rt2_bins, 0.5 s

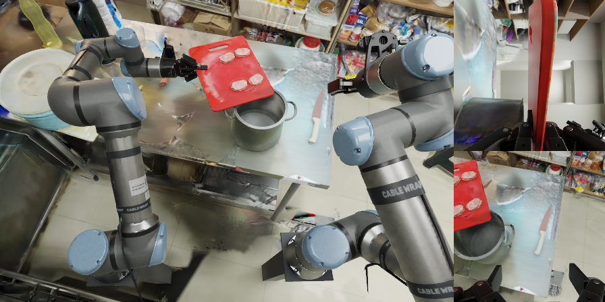R 374 -391 428, 48 -1 -88, 0 -100 1, 88. L 682 22 203, -5 -100 2, 0 2 100, 9. Camera -116 -42 1022, 46 -2 -89, -2 -100 1

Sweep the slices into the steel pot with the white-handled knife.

0 128 128 128 128 128 128 0 134 122 124 127 129 126 255
